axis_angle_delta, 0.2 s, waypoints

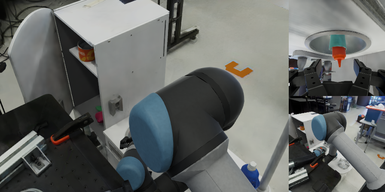R 657 17 58, 59 -60 -55, 71 70 0, 59. Camera 118 403 914, 58 -41 -70, -58 -81 0

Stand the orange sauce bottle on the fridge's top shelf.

position: 0.3 -0.2 -0.3; gripper: 5.3
